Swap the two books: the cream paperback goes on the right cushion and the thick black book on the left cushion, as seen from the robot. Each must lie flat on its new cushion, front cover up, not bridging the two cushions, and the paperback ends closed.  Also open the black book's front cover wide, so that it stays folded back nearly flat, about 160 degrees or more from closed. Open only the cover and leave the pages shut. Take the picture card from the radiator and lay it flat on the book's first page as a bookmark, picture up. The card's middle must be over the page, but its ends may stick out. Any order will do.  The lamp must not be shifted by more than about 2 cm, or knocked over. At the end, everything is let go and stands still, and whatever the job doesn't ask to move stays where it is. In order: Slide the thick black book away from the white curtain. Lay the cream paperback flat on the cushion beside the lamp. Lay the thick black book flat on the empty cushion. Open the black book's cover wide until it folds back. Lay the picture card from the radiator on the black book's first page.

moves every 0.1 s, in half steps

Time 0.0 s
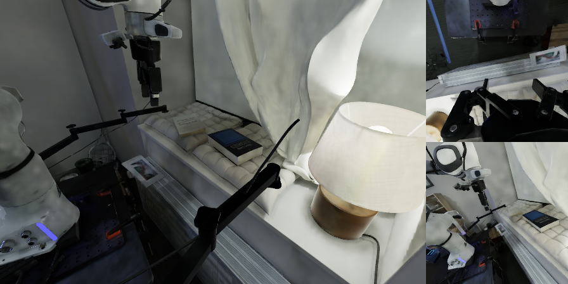C532 R448549385491600496448499586087e356462322

R522514515504500495500
R545526532507500488500
R565540546511498483500
R556538538508498486500
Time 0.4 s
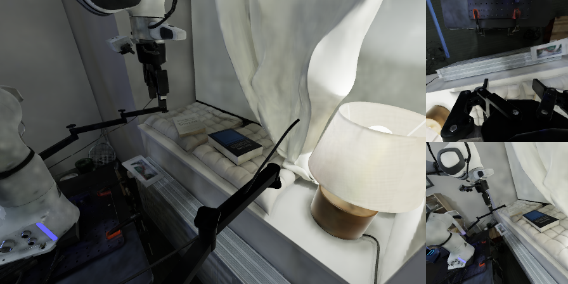C532 R454552389497600500448498585087e358461324

R557540541508498486494
R561540545509498484494
R570542551510498480495
R557534541509498484500
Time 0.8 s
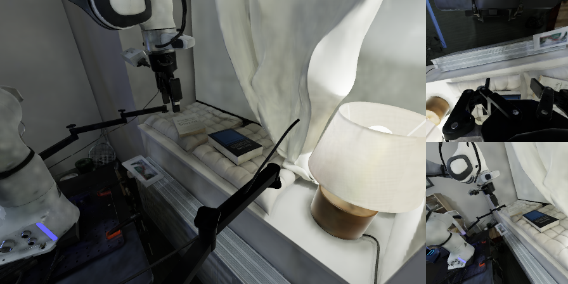C532 R463558395504600505448498585081e364459328

R559536542509498484500
R564536544510498482500
R573540550510498480500
R557534539507498483500
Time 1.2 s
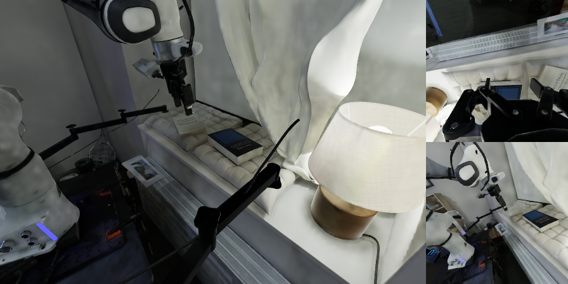C532 R472563401513599511447497585080e370458332

R559538540507498483494
R564538544508498482494
R574540550510498480500
R561534541507498483500
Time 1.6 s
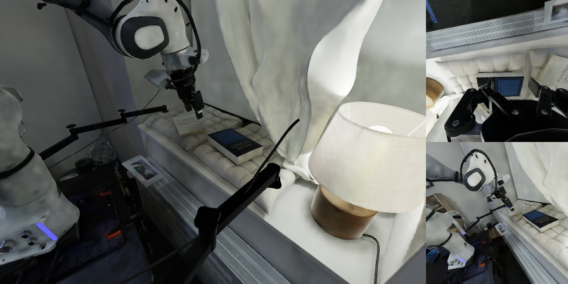C532 R480569407521597516446498584074e378458337

R564536544507498483500
R571534547510500482500
R579534554510500480500
R568530545508500486500
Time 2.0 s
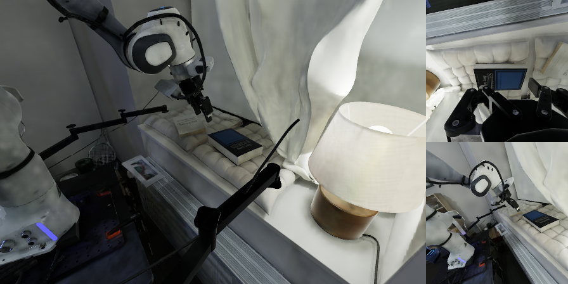C532 R488574413528594521445498583074e386458342

R571532547509500484494
R577534549510500482494
R584536554510500480500
R570532544509500484500
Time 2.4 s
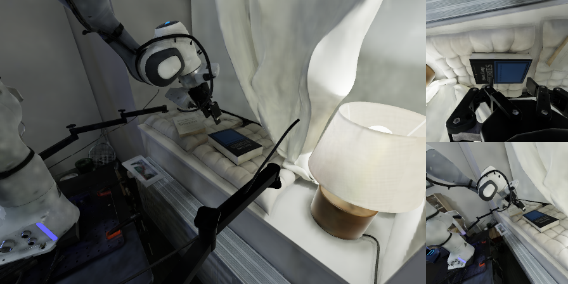C532 R497579420536590525444499583068e395461349

R574534546511500485500
R580534548511500483500
R587536551512500481500
R574532541509502484500
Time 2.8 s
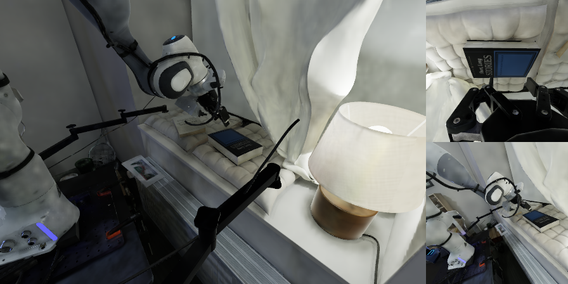C532 R506584426543585530444499583068e405465355

R573536548509500484495
R577536556512500481495
R581534560513498479500
R570532551510500482500
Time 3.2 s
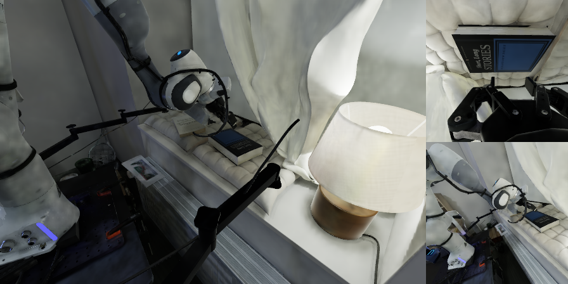C532 R515590432549580534444499583063e413471363

R566530545509500484500
R561522541508500486500
R556516538508500486500
R552512532507500488500
